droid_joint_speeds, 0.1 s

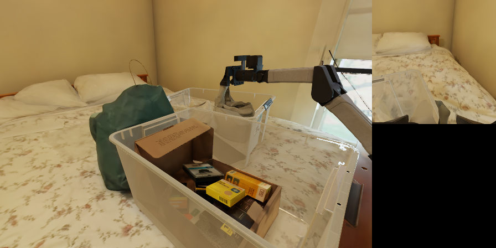R joints -9 144 135 2 0 0, 712 -114 213, 98 -15 -12, -15 -99 0, 73. Camera 99 747 423, 68 -61 -41, -67 -74 0

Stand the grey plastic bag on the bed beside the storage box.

[0.00, 0.00, -0.04, 0.07, 0.00, 0.00, 0.54]
